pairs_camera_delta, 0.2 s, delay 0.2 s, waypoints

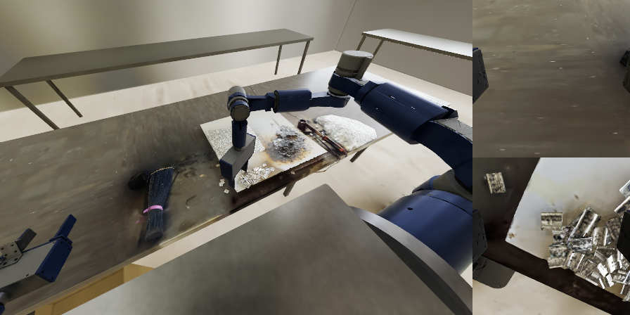R 8 77 618, 0 64 77, 55 -64 54, 85. L -530 200 430, -40 -42 82, 91 -31 28, 86. Base. Head -25 50. Camera 594, 0 -64 -76

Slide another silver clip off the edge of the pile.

R: position x=+0 y=+3 z=+2 rotation rx=+0.0 ry=-0.1 rz=-0.1 grip=-6 | L: position x=+0 y=+0 z=+0 rotation rx=-0.1 ry=+0.3 rz=-0.2 | base forward=+0 left=+0 turn_left=+0.0 | head pan=+0.1 tilt=-0.2
